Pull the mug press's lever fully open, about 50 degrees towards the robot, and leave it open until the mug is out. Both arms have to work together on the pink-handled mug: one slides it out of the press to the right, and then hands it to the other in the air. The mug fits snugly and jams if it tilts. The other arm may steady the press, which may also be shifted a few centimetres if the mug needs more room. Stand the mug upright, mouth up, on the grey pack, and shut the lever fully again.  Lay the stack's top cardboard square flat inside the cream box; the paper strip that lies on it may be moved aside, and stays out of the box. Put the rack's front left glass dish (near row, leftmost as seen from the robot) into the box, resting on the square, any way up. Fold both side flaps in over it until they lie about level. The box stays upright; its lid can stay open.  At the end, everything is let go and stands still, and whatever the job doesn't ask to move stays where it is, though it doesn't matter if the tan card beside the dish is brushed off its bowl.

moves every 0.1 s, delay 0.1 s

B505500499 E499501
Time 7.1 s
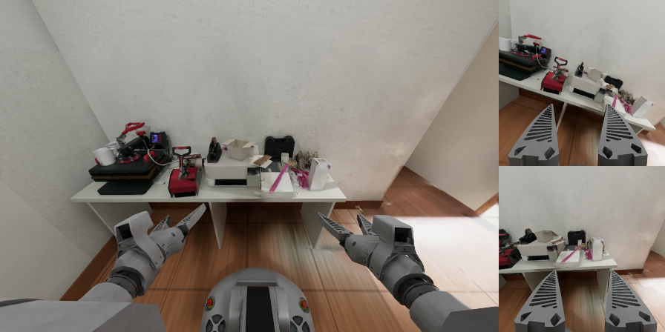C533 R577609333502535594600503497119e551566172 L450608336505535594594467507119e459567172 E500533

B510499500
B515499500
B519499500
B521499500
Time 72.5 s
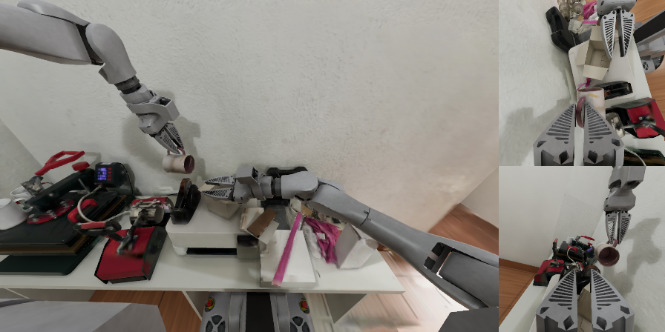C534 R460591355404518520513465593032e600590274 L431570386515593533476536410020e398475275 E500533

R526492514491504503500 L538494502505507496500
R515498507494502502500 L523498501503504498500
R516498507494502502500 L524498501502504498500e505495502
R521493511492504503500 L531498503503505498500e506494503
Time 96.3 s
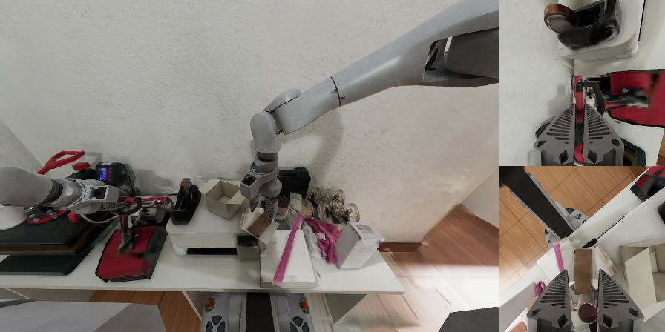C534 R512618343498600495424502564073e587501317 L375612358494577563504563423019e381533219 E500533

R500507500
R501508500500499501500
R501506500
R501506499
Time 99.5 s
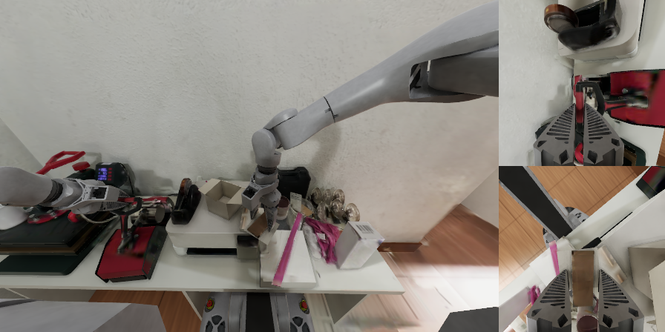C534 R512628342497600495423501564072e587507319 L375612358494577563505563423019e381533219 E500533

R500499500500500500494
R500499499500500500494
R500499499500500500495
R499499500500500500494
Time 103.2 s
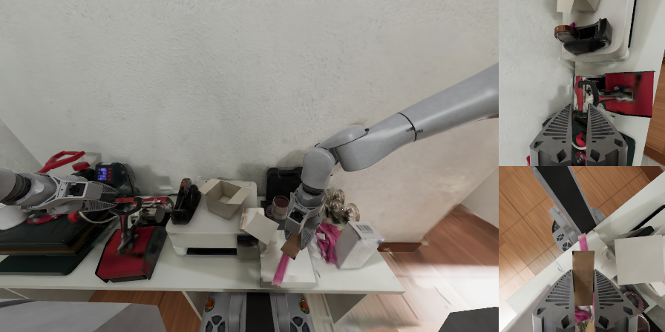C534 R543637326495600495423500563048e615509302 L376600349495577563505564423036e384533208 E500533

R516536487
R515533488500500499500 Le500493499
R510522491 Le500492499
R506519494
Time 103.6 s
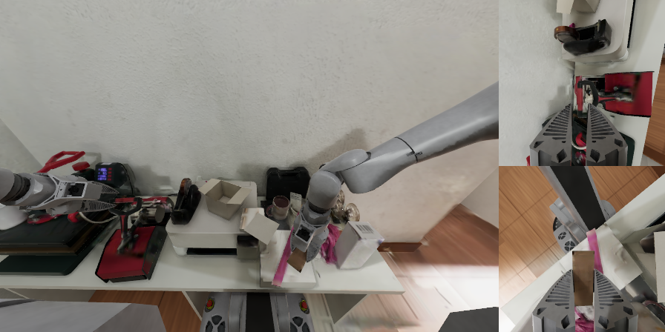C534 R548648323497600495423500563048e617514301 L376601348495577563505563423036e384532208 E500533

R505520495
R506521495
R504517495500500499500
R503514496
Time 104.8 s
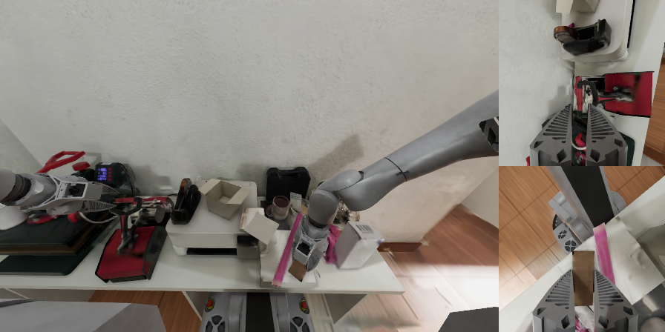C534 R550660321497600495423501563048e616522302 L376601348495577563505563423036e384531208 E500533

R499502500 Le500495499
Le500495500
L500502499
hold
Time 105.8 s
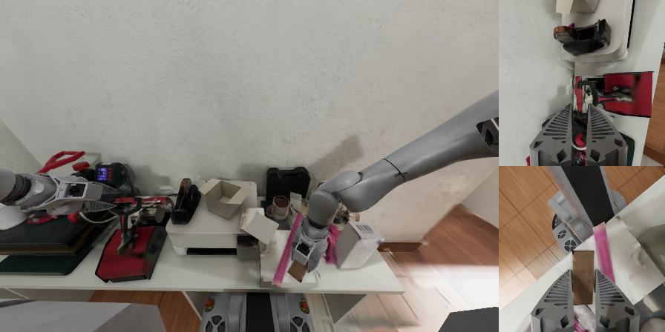C534 R550661321497600496423501564066e616522303 L376601348495577563505563423036e384530208 E500533

hold
hold
hold
hold
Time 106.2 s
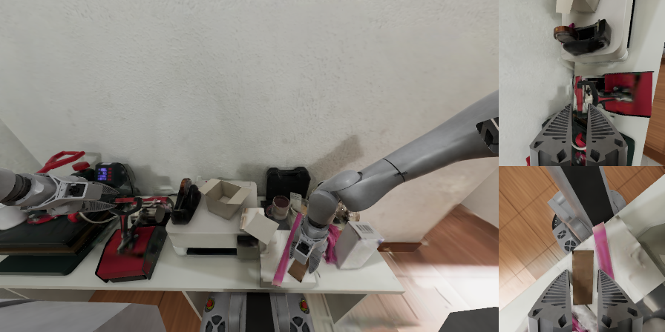C534 R550661321497600495423501564068e616522303 L376601348495577563505563423036e384530208 E500533

hold
hold
R500486501
R499472502499499501500
R493466514496495505496
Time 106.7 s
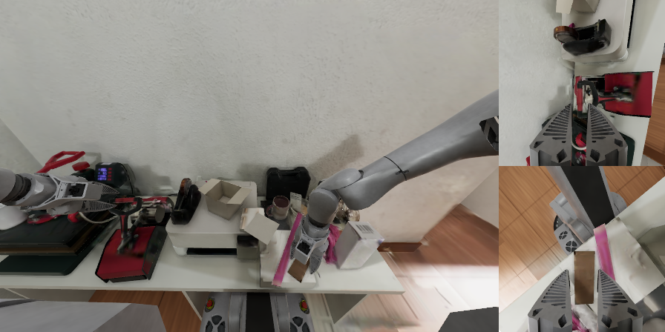C534 R550658320497600494423502563068e616521302 L376601348495577563505563423036e384530208 E500533

R489468524493491509500
R489471529491490511495
R490474527490491511495
R493477523489492512495
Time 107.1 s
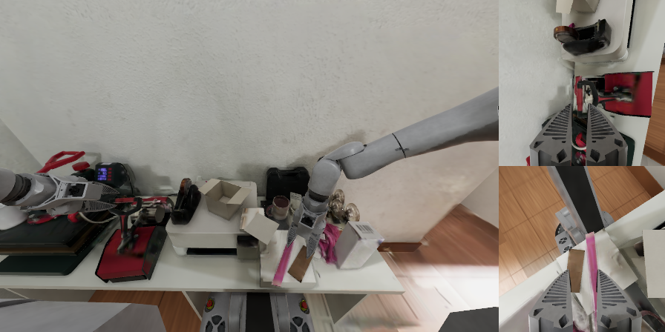C534 R545644329485597480415498553061e617519301 L376601348495577563505563423036e384530208 E500533

R495480518488493512494
R499483516489495513494
R502485514489497514494e490529509
R504487511491499516494
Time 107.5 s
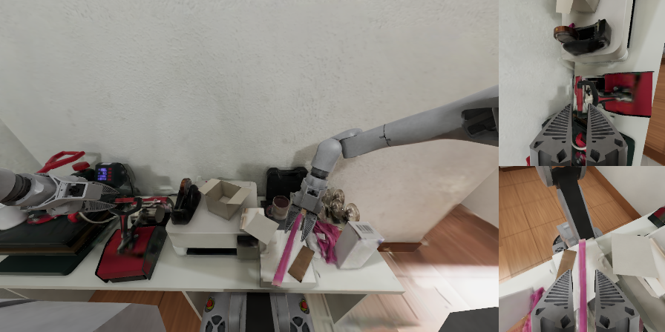C534 R543635336471589466412490547053e614524304 L376601348495577563505563423036e384530208 E500533

R505490510494500517494
R504491509497502517494
R503491510499502517494
R501491509501503517494
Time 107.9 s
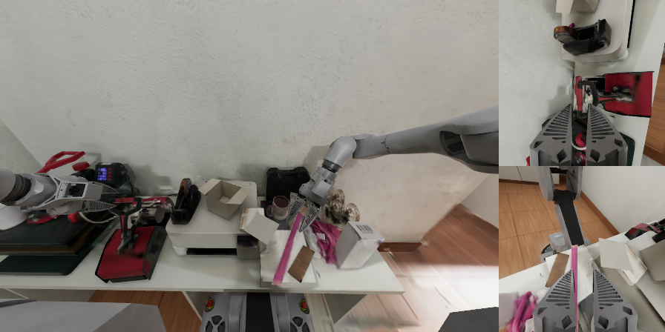C534 R543628342447576461419469549043e612537305 L376601348495577563505563423036e384530208 E500533

R500493508502504517494
R497493506504505517494
R498496505505506516494
R497496503507507515494
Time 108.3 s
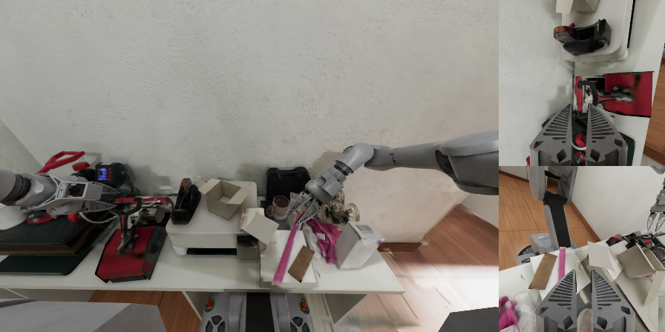C534 R539622347428562470432446550034e613548300 L376601348495577563505563423036e384530208 E500533

R501505495506508513494
R498504492506509513500
R498507490506509513500
R498507489508510512500e517527455
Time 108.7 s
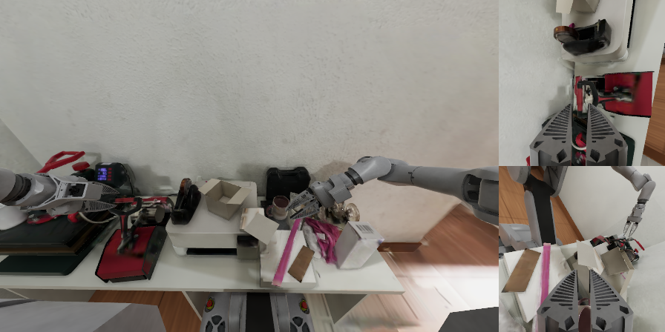C534 R538620349415550486450428548028e618559288 L376601348495577563505563423036e384530208 E500533

R497509486508510510500e517525450
R498515482507511509500
R497516481508511508500
R497518479508511507500
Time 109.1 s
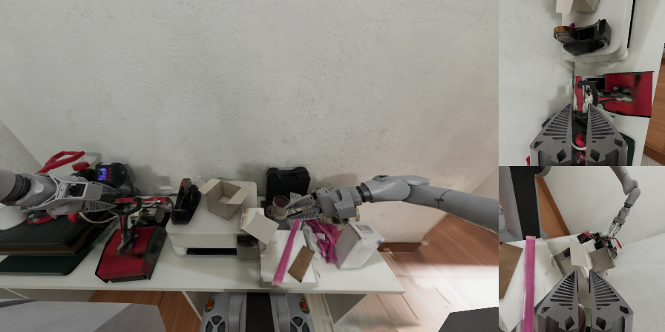C534 R536619347408538507468414540028e624566270 L376601348495577563505563423036e384530208 E500533

R496517479509512507500
R497517479510512506500
R497517478510511505500
R497516479511511505500
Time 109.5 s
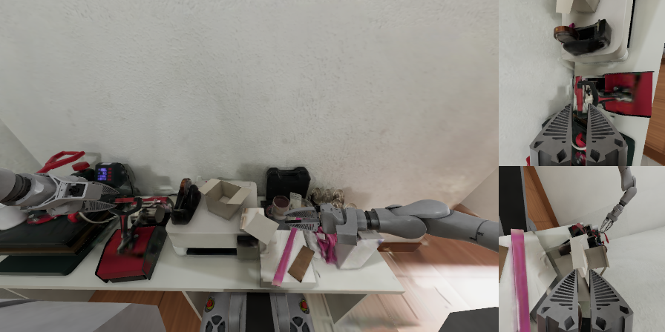C534 R534622342407526527483406529028e630563252 L376601348495577563505563423036e384530208 E500533

R497515481511512505500
R498513482511511504500
R498511484510509502500e498504472
R498509487508507502500e495511474
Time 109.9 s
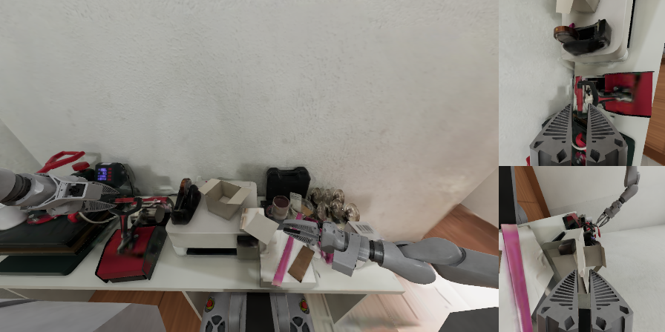C534 R533624338411514544491401513028e632560241 L376601348495577563505563423036e384530208 E500533

R498511485502504502500
R498507491502503502500
R499501496505504502500
R498502495505504502500e491514481
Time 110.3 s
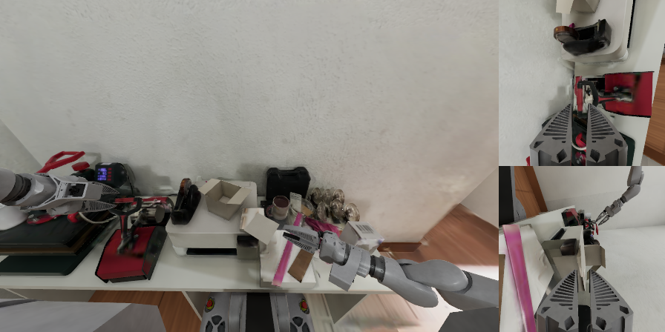C534 R532627335414509550494401509028e630564234 L376601348495577563505563423036e384530208 E500533

R498504493505504501500e490516479
R499508490503504502500
R499506492503504502500
R500502497503502501500
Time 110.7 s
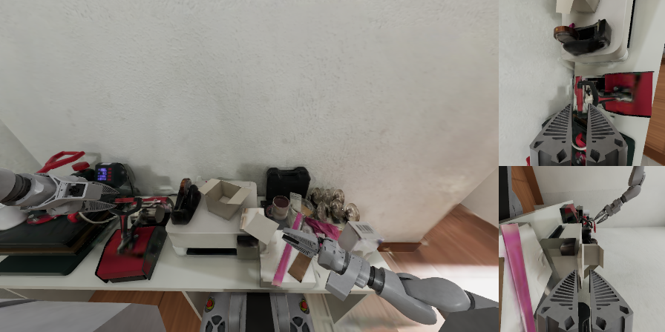C534 R532628333416504555497400503028e627568228 L376601348495577563505563423036e384530208 E500533

R499502497e496505493
Re497503495
R499501498
R499502498
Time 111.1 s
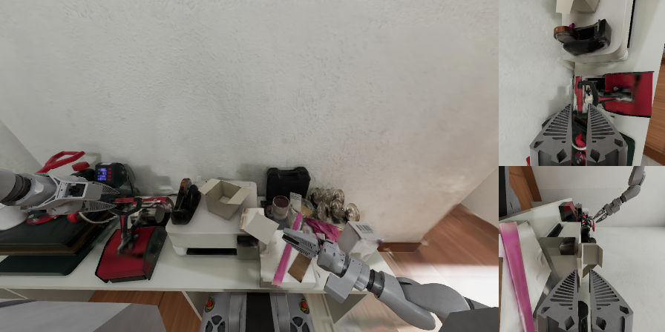C534 R532628332417503555497400501028e626570226 L376601348495577563505563423036e384530208 E500533

hold
hold
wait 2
R492501505
R485501510499501499500
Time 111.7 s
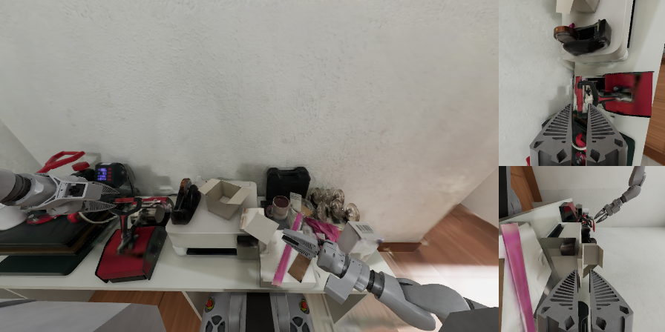C534 R531629332417504555497400501028e626570226 L376601348495577563505563423036e384530208 E500533

R487498509
R489496508
R490498509e491513499
R490497509e491513499
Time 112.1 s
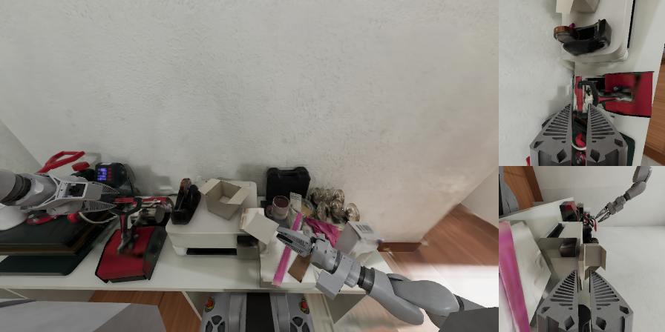C534 R526630335417505555495400503028e624573227 L376601348495577563505563423036e384530208 E500533

R492497507
R494498506
R494498504
R494499503
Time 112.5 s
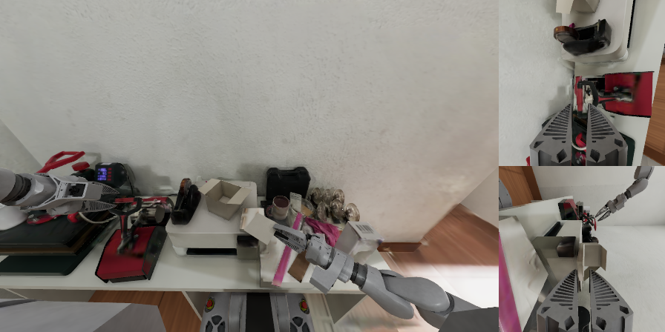C534 R523629338417505556496400502028e621576227 L376601348495577563505563423036e384530208 E500533

R494499503
R494499503
R495499502
R497499501500499500495
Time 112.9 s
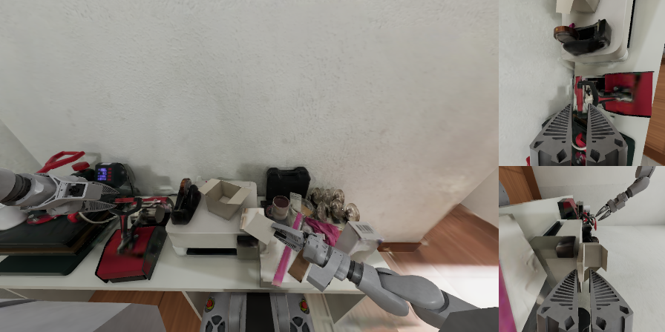C534 R522629339417505556496400502028e621578227 L376601348495577563505563423036e384530208 E500533

R498499500500499500495
R499500500500500500492
R499501499500500500492
R499501499500500500492
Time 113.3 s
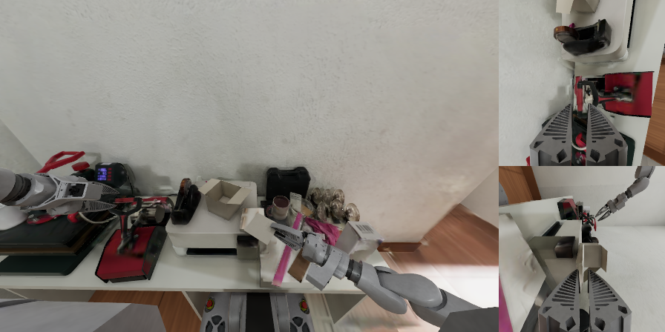C534 R521629339417505555496400502016e620578227 L376601348495577563505563423036e384530208 E500533

R500500500500500500493
R500499501500500500494
R500499501500500500495
R500500501500500500495
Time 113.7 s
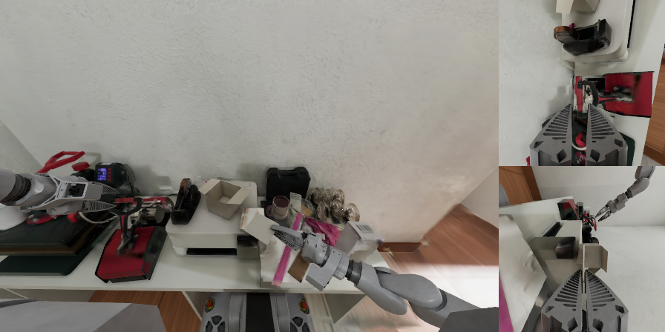C534 R521629339417505555496400502005e620578227 L376601348495577563505563423036e384530208 E500533

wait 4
R500500500500500500506
hold
hold
hold
R501486500
R501472501
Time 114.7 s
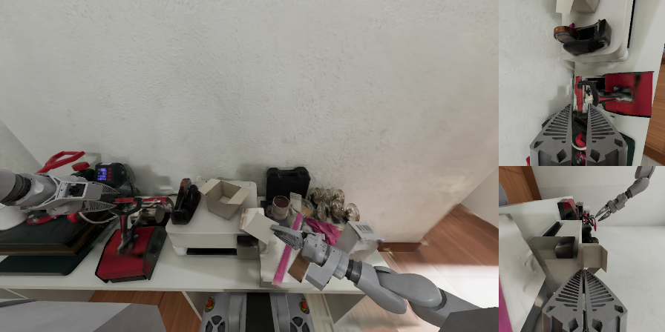C534 R521627339417505555496400502001e622576229 L376601348495577563505563423036e384530208 E500533

R506462511495495501500
R510461519490490501500
R510455528489489498500
R508452533490490496500e507491536
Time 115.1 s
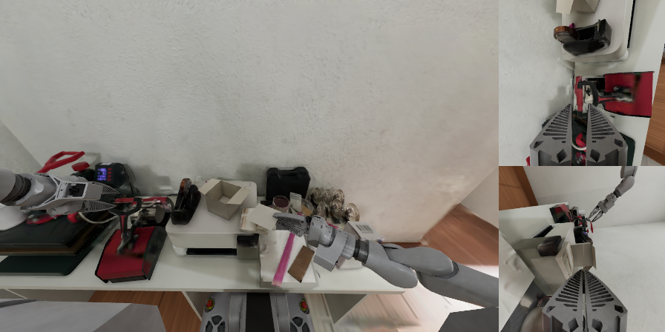C534 R524613346412510547497401516001e628569237 L376601348495577563505563423036e384530208 E500533

R500451534491494494500e503495529
R493450534491499494500
R482455533493502490500
R477459536495504486500e497500528
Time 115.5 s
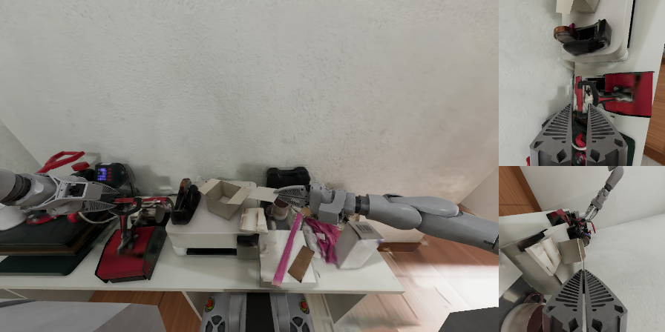C534 R522596359413526541486406530001e629565249 L376601348495577563505563423036e384530208 E500533

R472468529497505487500e489517528
R470469525499506489500
R473476519499505491500
R471477518499505490500e478518543
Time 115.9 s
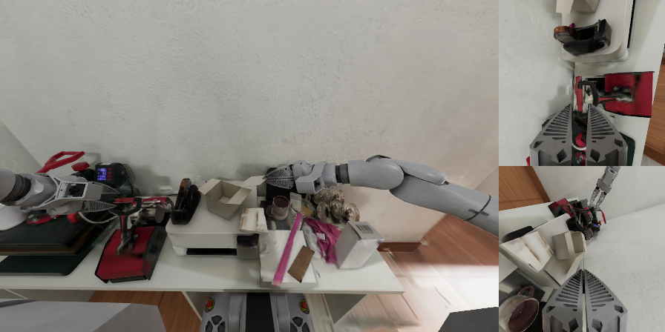C534 R512589368422544544471412538001e625569261 L376601348495577563505563423036e384530208 E500533

R467481517497505487500e468520556
R473477513500503492500
R474474511500504492500
R472489506496505487500
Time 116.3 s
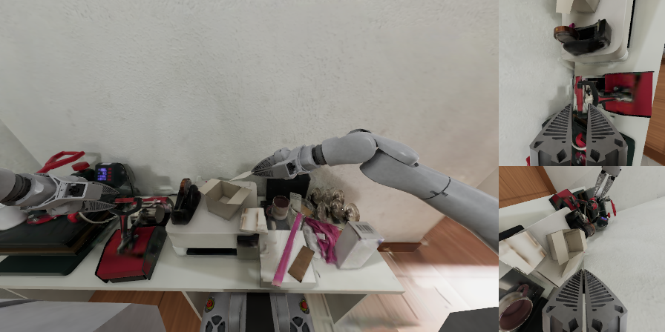C534 R504588372432558545461419544001e616573277 L376601348495577563505563423036e384530208 E500533

R466481504495505487500
R466478503495505488500
R469482500494506488500e465445566
R471484498493506488500e474420563
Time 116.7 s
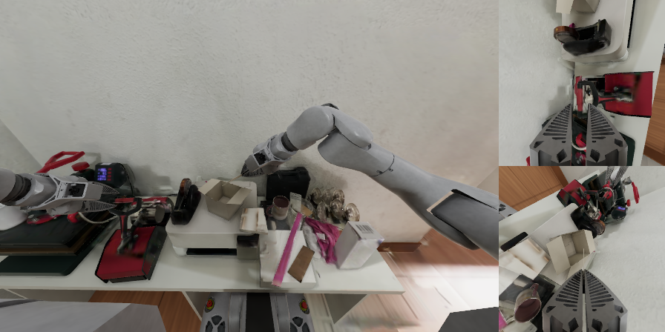C534 R490590368450577539448437558001e599566301 L376601348495577563505563423036e384530208 E500533

R487478508498505492500e486435541
R488474511500504494500
R486489501496504493500
R484492497496504492500e471453522
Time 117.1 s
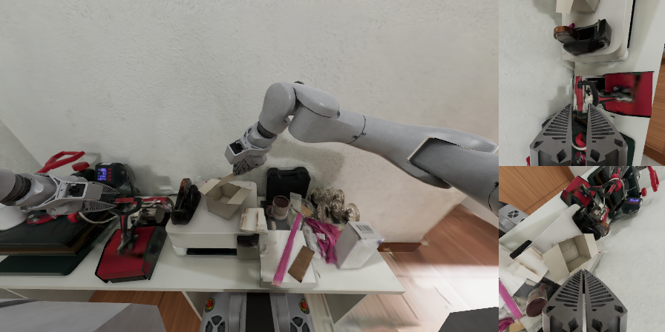C534 R486587368463586535445449566001e591546316 L376601348495577563505563423036e384530208 E500533

R489489501499502495500e483463513
R491488502500501497500
R492494500498502497500
R492498497497502497500
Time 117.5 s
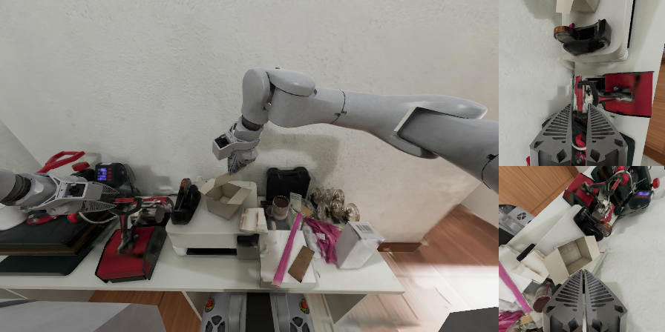C534 R482586367470590533443456569001e584533321 L376601348495577563505563423036e384530208 E500533

R493498498497502497500e487474505
R494498498498502497500e488472504
R493492503500502497500
R493494501499501497500
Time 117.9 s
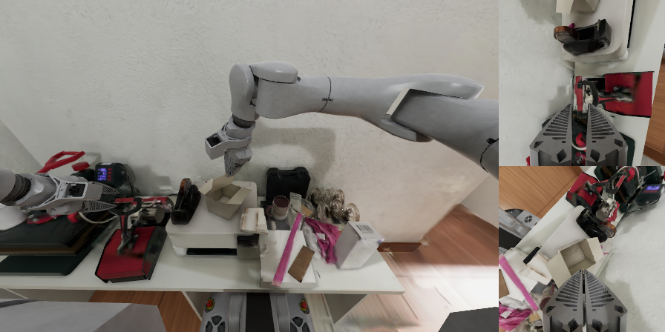C534 R480586366475592530443461572001e578526323 L376601348495577563505563423036e384530208 E500533

R495497499
R497499499e497486500
Re500488500
R498495504
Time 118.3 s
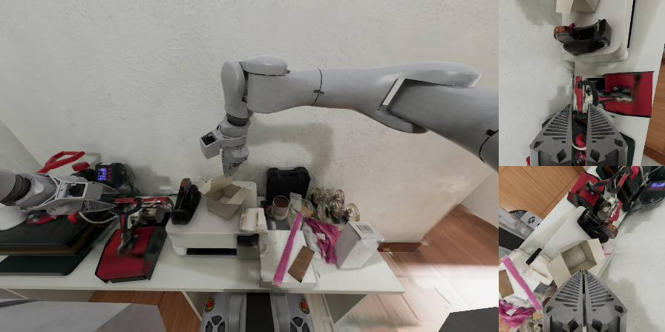C534 R479586365477593528443464574001e576523323 L376601348495577563505563423036e384530208 E500533

R498497502
R498498501
R499499500
R499499500
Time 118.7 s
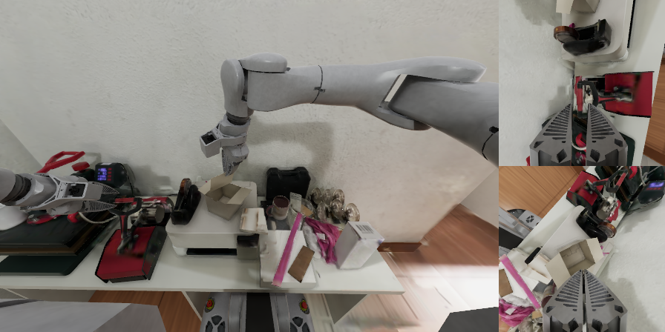C534 R479585366477593529443463573001e576521323 L376601348495577563505563423036e384530208 E500533

hold
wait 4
R498508501
R497517502
R497524503499497500500
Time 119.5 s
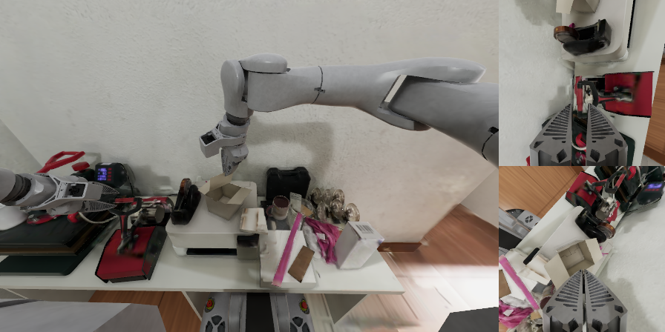C534 R478586366477593529443462573001e576522323 L376601348495577563505563423036e384530208 E500533

R498526504499495500500e507500499
R500523507500489500500e515496497
R500514511502485500500
R501514511501483500500
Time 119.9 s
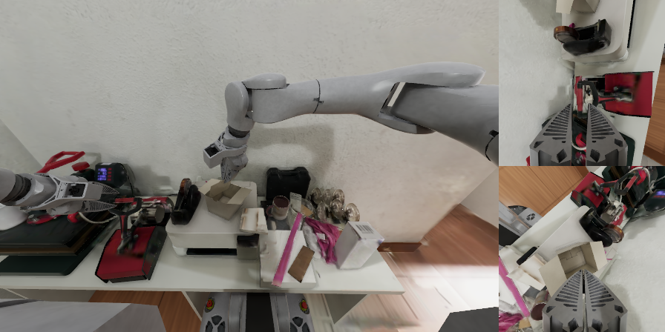C534 R477595368473593526435462566001e579524323 L376601348495577563505563423036e384530208 E500533

R501517510500482500500
R500521509500485500500e510504498
R499524508500489501500e505504498
R498520506501493501500
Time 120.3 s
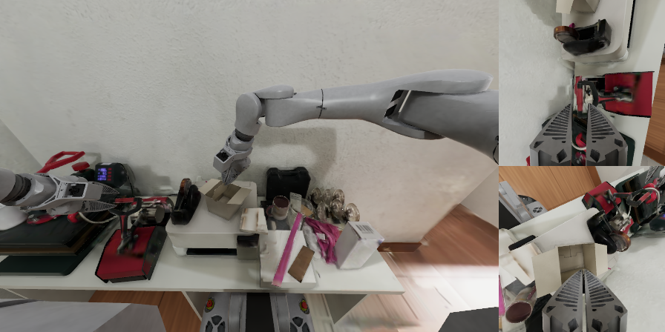C534 R475602371466592519421461547001e584526322 L376601348495577563505563423036e384530208 E500533

R498519505501496500500
R499518503
R499516502500499500500
R499514501
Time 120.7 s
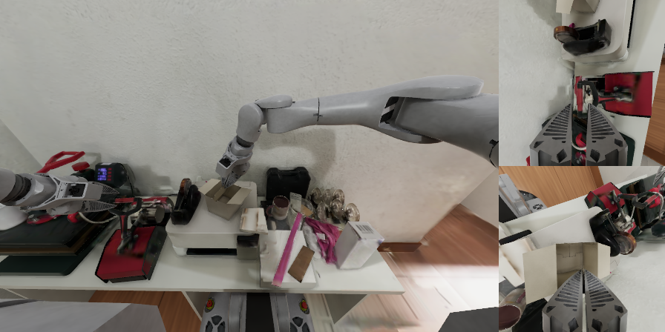C534 R474607373464591519420459544001e584528322 L376601348495577563505563423036e384530208 E500533

R500513500500499500500
R501511501
R501510501
R501510501
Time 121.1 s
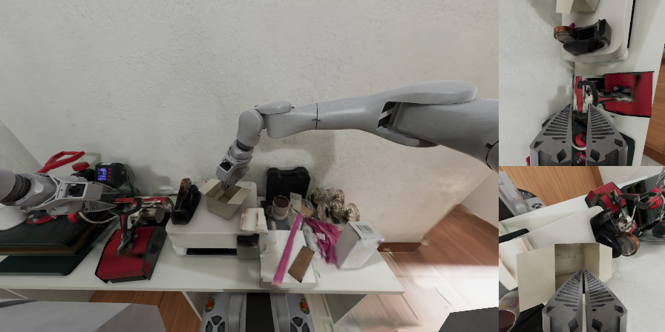C534 R473610373463591519420459543001e583530322 L376601348495577563505563423036e384530208 E500533

R501510501
R501511501500500500500
R501508500
R502507499
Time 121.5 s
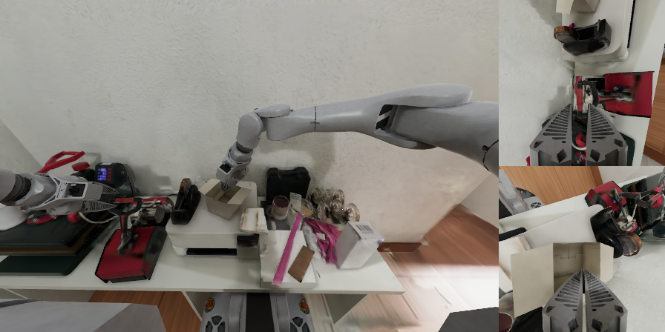C534 R473611374463591519420458543001e583531321 L376601348495577563505563423036e384530208 E500533

R502505500
R503505500
R503505500
R503505500
R501503500
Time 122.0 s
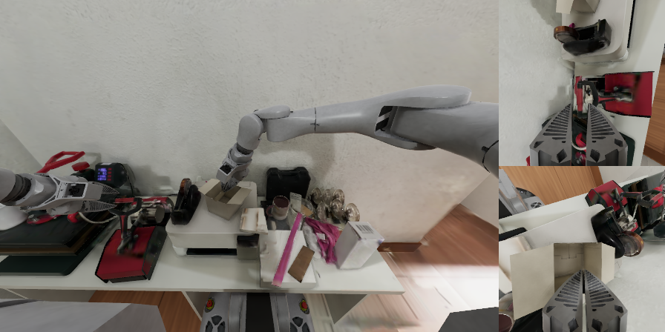C534 R473613374463591519420458543001e583532321 L376601348495577563505563423036e384530208 E500533

hold
hold
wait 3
R501500501500500500514
R501500501500500500514
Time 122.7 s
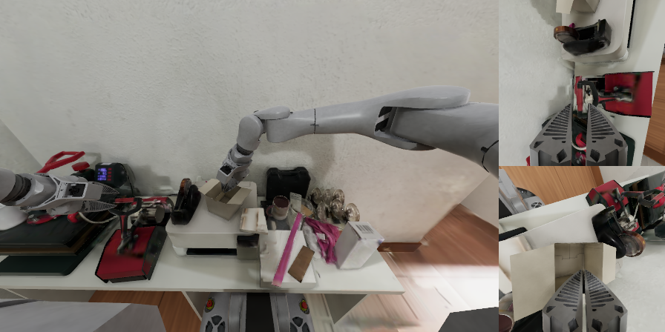C534 R473613374463591519420459543004e583532321 L376601348495577563505563423036e384530208 E500533

R500500500500500500510
hold
hold
hold
